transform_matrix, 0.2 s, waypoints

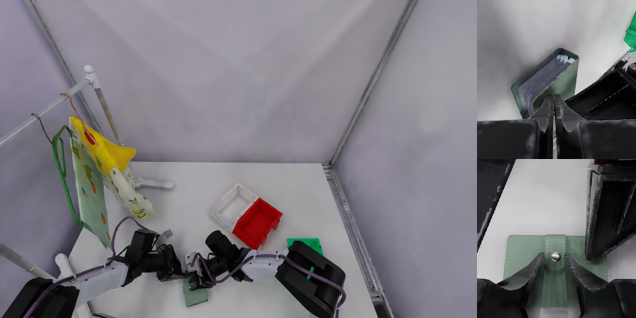R 149 96 49, -29 85 -45, 95 30 -5, 20. L 187 123 40, 21 -73 -65, 16 -63 76, 0. Camera -59 -36 893, 68 -3 -73, -1 -100 3
right matrix: -0.088 0.954 -0.288 0.149 0.442 0.296 0.847 0.096 0.893 -0.052 -0.448 0.049; gripper: 0.020
left matrix: 0.964 0.159 0.213 0.187 0.265 -0.632 -0.729 0.123 0.019 0.759 -0.651 0.040; gripper: 0.000

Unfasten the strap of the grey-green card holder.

right matrix: -0.157 0.953 -0.258 0.157 0.468 0.302 0.831 0.110 0.870 0.010 -0.493 0.061; gripper: 0.000
left matrix: 0.958 0.216 0.187 0.175 0.286 -0.702 -0.652 0.137 -0.009 0.679 -0.735 0.017
